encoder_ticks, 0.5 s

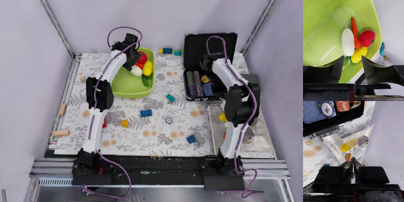R joints 9 113 95 -82 34 14, 315 -343 143, -4 -57 -82, -2 -82 57, 2. L joints -19 143 139 -55 -16 -70, 571 137 114, 55 11 -82, 71 -58 40, 63. Camera -182 6 950, 51 2 -86, 1 -100 -2
2147,3337,3134,1114,2436,2209,2,1835,3670,3624,1418,1863,1251,63

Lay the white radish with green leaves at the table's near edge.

2147,3337,3134,1114,2436,2209,0,1835,3664,3615,1396,1841,1245,64
